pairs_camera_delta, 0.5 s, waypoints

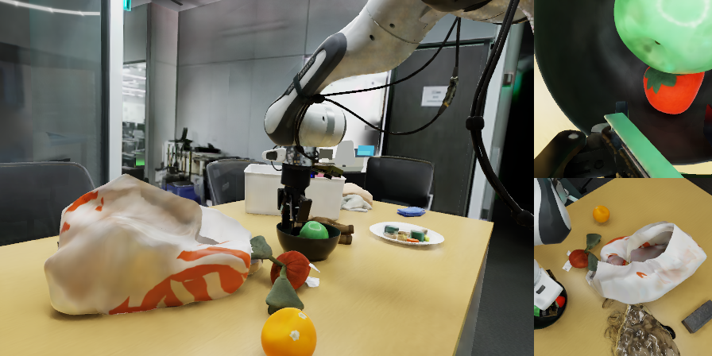R 60 131 873, -10 98 15, 40 18 -90, 54. Camera 317, 7 -99 -14

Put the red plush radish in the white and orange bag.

position x=+6 y=-52 z=-56 rotation rx=-4.4 ry=+43.8 rz=+5.6 grip=+34
